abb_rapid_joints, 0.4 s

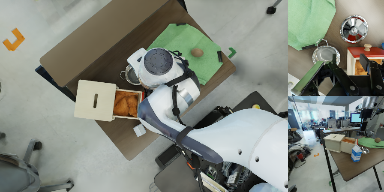R joints 1 31 7 -105 -2 137 -39, 644 92 131, 0 5 -100, -73 68 3, 56. Camera 564 174 1003, 6 -5 -100, -61 -80 0
MoveAbsJ [0.7,31.1,7.1,-105.3,-1.7,137.3,-39.1], vmax, fine, tool0;
g_MoveTo 55.6;

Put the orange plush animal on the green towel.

MoveAbsJ [5.6,31.1,7.4,-106.5,-2.8,141.3,-31.7], vmax, fine, tool0;
g_MoveTo 51.3;
